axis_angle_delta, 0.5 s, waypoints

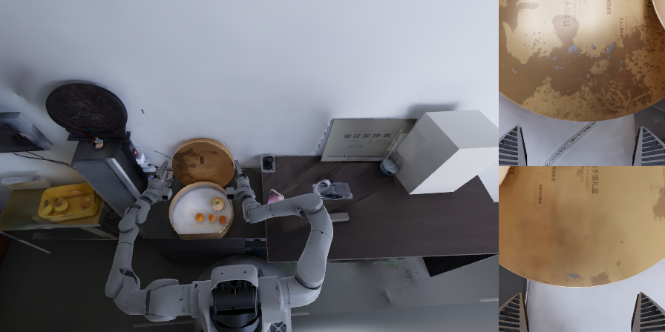R 689 -12 154, 92 19 -33, 34 -1 94, 116. L 710 370 153, 90 -29 -33, -34 1 -94, 119. Camera -110 -36 1457, 53 -3 -84, -6 -100 0

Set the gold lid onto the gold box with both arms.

right position: 3.6 0.2 -1.3; rotation: 0.06 -0.22 0.97 0.2; gripper: 11.7
left position: 3.4 -0.5 -1.4; rotation: -0.87 0.37 0.34 0.1
